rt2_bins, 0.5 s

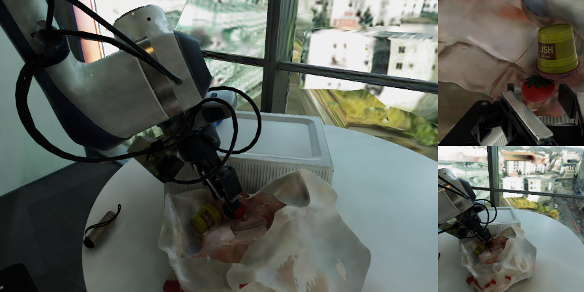R 511 92 116, 29 -25 -92, 20 96 -20, 52. Camera 198 -225 466, 60 65 -47, 73 -68 0

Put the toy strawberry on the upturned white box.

0 133 124 113 128 128 128 98
